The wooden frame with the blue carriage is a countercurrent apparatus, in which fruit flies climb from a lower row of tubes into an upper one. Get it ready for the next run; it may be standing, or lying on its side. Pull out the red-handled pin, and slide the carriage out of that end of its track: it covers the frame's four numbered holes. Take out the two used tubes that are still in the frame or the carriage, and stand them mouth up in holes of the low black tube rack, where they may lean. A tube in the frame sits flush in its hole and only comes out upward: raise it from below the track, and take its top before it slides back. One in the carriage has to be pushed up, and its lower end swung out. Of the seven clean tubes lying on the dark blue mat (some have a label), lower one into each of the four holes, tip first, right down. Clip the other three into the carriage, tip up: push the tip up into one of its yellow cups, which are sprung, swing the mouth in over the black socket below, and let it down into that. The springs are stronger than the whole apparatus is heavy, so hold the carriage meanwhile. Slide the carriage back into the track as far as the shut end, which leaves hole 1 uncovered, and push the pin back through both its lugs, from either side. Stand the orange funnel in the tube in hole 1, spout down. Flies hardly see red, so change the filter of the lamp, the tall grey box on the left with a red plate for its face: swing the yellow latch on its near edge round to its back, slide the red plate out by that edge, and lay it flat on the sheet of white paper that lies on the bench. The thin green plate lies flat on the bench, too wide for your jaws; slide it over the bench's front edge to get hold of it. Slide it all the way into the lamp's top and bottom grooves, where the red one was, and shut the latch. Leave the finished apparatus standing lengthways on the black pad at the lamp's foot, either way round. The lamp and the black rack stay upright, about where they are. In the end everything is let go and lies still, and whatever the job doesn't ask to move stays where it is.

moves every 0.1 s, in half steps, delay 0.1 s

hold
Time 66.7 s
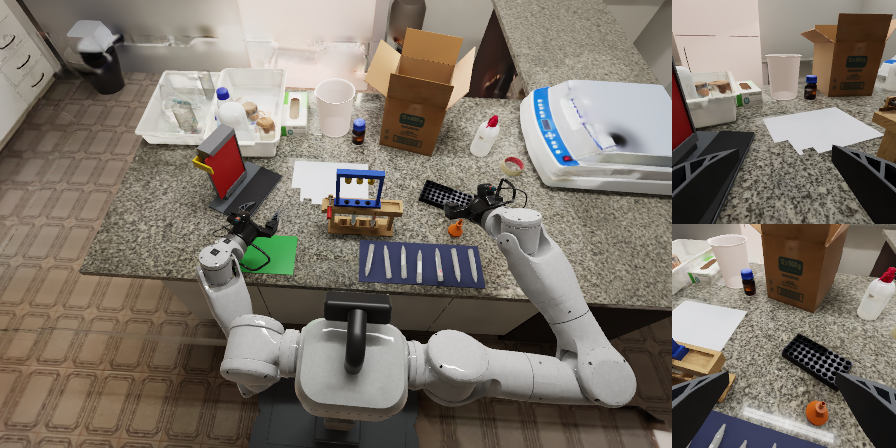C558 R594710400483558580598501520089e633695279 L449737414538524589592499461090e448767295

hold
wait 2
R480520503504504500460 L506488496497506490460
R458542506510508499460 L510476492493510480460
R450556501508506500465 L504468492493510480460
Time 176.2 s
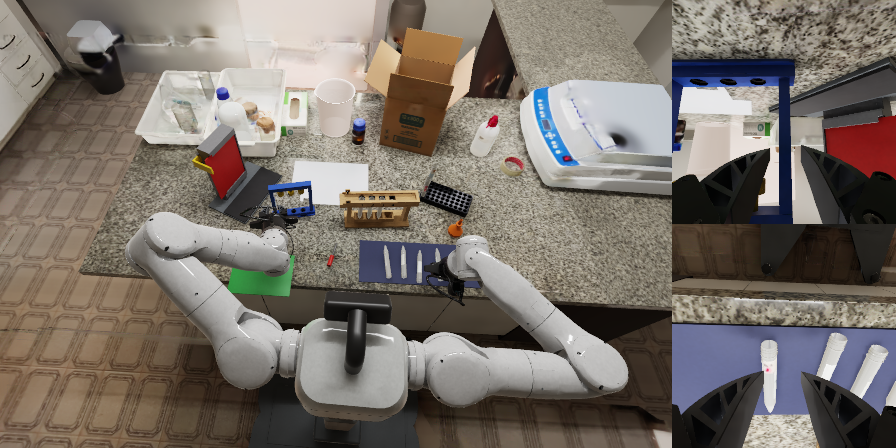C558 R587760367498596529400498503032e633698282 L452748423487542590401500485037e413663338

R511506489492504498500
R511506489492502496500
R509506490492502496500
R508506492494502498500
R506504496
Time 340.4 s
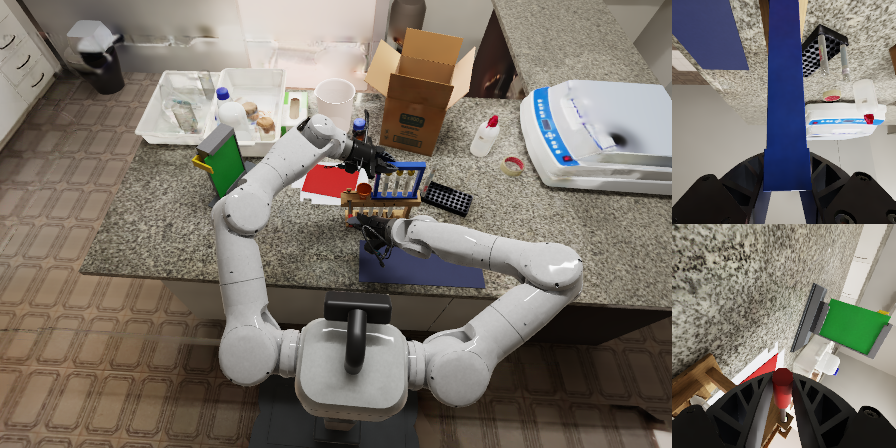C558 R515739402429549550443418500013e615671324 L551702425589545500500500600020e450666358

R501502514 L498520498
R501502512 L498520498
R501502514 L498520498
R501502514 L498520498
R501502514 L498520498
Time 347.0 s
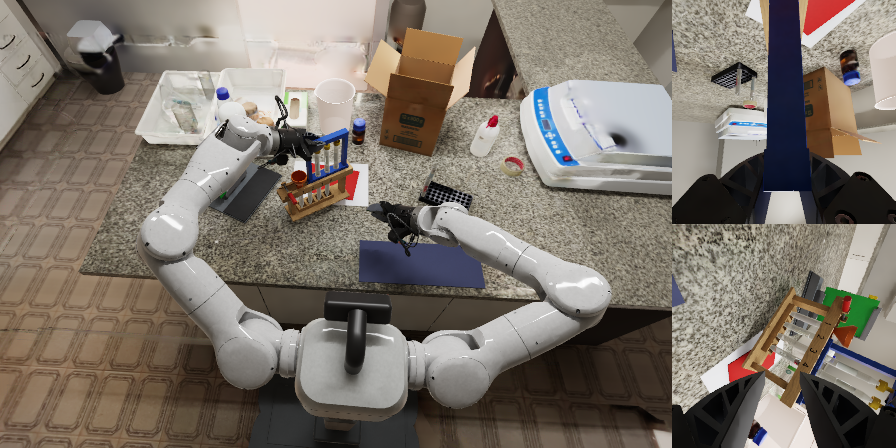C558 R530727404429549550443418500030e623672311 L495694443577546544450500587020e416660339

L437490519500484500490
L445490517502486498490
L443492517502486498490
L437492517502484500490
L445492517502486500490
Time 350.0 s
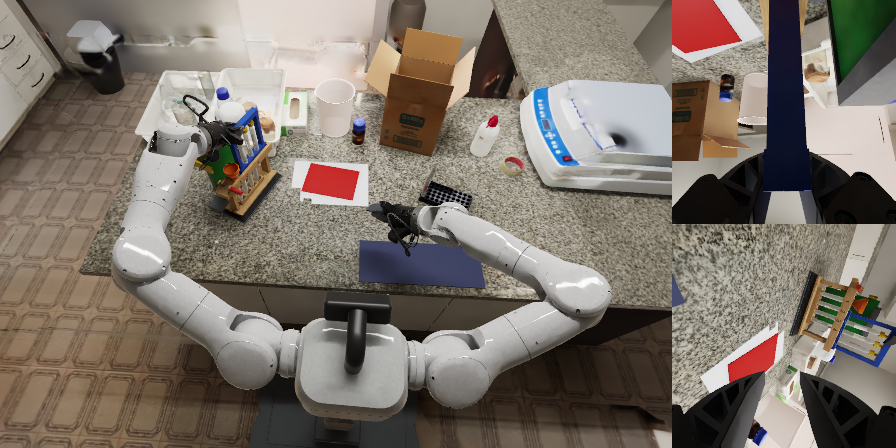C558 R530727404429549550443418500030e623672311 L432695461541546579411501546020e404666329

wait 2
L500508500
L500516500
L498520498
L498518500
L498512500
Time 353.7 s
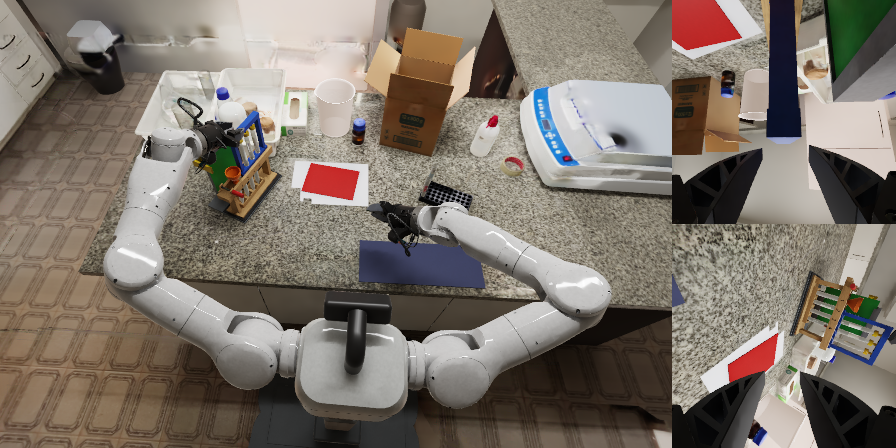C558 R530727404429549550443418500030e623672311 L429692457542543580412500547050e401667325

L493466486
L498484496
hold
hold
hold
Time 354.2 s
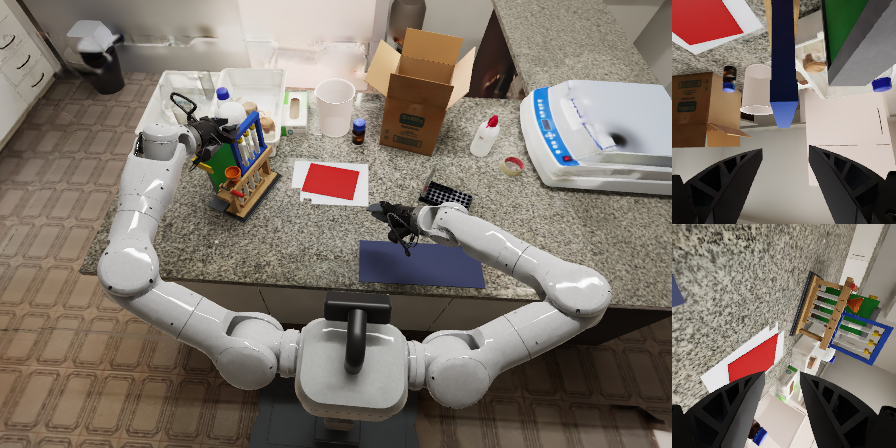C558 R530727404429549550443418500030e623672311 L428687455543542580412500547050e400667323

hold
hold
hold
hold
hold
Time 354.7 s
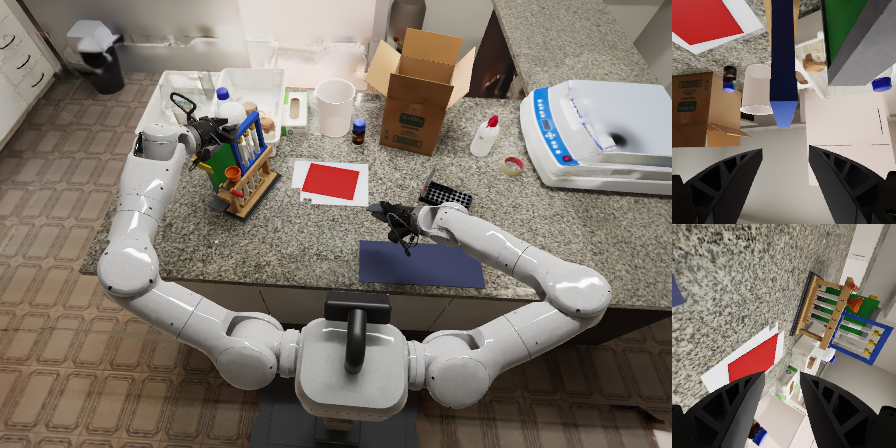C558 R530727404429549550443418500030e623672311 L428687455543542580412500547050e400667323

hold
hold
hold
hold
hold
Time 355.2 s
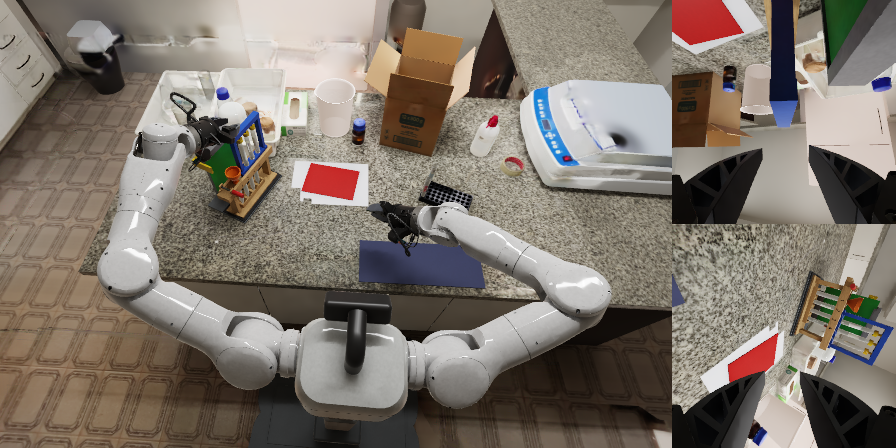C558 R530727404429549550443418500030e623672311 L428687455543542580412500547050e400667323

done
